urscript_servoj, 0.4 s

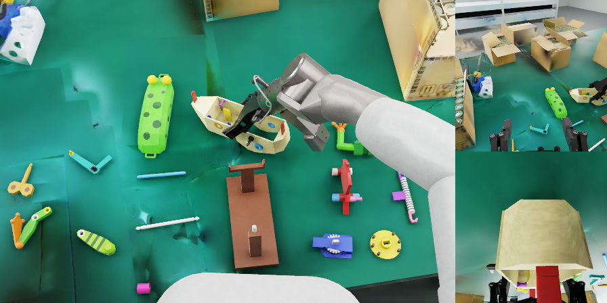R joints 84 8 -121 -42 -98 -25 -30, 607 8 60, 28 50 -82, -87 50 0, 70. L joints 16 39 -67 -120 -27 58 -68, 365 447 389, 89 -36 -27, -37 -93 2, 70. Camera 7 -6 1010, 48 3 -88, -4 -100 -6
servoj([1.4675, 0.1430, -2.1113, -0.7298, -1.7191, -0.4309, -0.5256]) # right
rq_move(0) # right
servoj([0.2840, 0.6829, -1.1668, -2.0911, -0.4651, 1.0137, -1.1886]) # left
rq_move(0) # left

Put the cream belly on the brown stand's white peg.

servoj([1.4670, 0.1473, -2.1113, -0.7382, -1.7193, -0.4207, -0.5139]) # right
rq_move(81) # right
